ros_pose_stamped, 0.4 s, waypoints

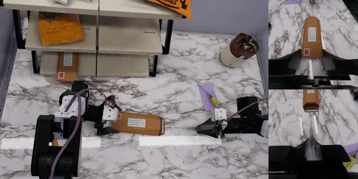R 298 -185 30, 8 85 -51, 99 -11 -2, 18. L 330 143 18, -11 -94 -32, -99 11 0, 80. Camera 144 210 858, 35 -15 -92, -3 -99 15
right_pose: {position: {x: 0.2981, y: -0.1852, z: 0.0303}, orientation: {x: -0.650, y: -0.578, z: -0.363, w: 0.335}}
right_gripper: {position: 0.0180}
left_pose: {position: {x: 0.3305, y: 0.1427, z: 0.0180}, orientation: {x: 0.542, y: -0.607, z: 0.387, w: 0.434}}
left_gripper: {position: 0.0796}

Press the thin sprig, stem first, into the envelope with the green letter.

right_pose: {position: {x: 0.3098, y: -0.1161, z: 0.0255}, orientation: {x: -0.660, y: -0.564, z: -0.380, w: 0.319}}
right_gripper: {position: 0.0168}
left_pose: {position: {x: 0.3319, y: 0.1444, z: 0.0184}, orientation: {x: 0.547, y: -0.615, z: 0.378, w: 0.423}}
left_gripper: {position: 0.0667}
